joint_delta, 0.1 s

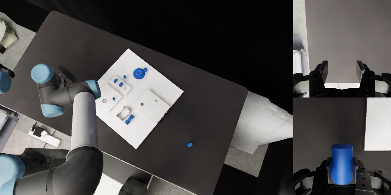R joints -141 -63 101 -128 -90 56, 385 234 65, 0 0 -100, -30 -95 0, 31. L joints -165 -98 123 -115 -90 14, 350 480 185, 0 0 -100, 0 -100 0, 44. Camera 269 -231 1130, 22 9 -97, 39 -92 0

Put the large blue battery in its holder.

R434458558485500434469 L500500500500500500499
